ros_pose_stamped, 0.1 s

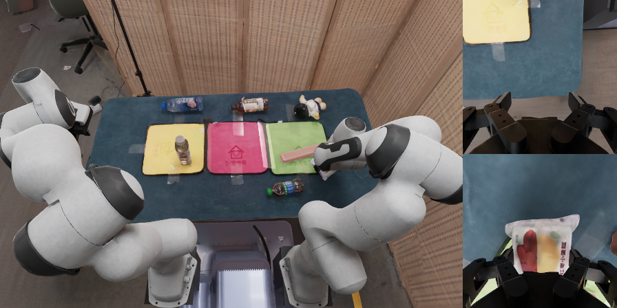R 408 -379 53, 4 3 -100, -55 83 1, 72. L 342 553 312, -1 1 -100, -100 1 1, 85. Camera -183 23 1161, 50 1 -86, 1 -100 0
right_pose: {position: {x: 0.4076, y: -0.3793, z: 0.0534}, orientation: {x: -0.288, y: 0.957, z: 0.010, w: 0.022}}
right_gripper: {position: 0.0720}
left_pose: {position: {x: 0.3417, y: 0.5531, z: 0.3119}, orientation: {x: 0.703, y: -0.711, z: -0.007, w: 0.003}}
left_gripper: {position: 0.0849}

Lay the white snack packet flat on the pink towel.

right_pose: {position: {x: 0.4064, y: -0.3428, z: 0.0751}, orientation: {x: -0.334, y: 0.943, z: 0.000, w: -0.001}}
right_gripper: {position: 0.0319}
left_pose: {position: {x: 0.3417, y: 0.5531, z: 0.3117}, orientation: {x: 0.703, y: -0.711, z: -0.007, w: 0.002}}
